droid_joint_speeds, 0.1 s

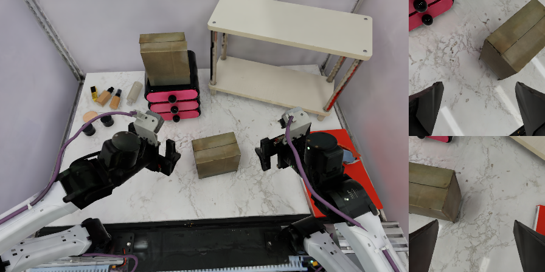R joints 20 36 44 -32 -3 -2, 230 -211 244, 84 37 -40, 40 -91 1, 86. L joints -51 54 49 -24 -16 -15, 225 90 234, 74 -48 -47, -50 -86 10, 85. Camera -101 -35 858, 51 2 -86, 0 -100 -2

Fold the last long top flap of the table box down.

[-0.30, 0.00, 0.02, -0.07, -0.32, -0.13, 0.00, -0.06, -0.09, -0.07, 0.01, -0.11, 0.09, 0.00]
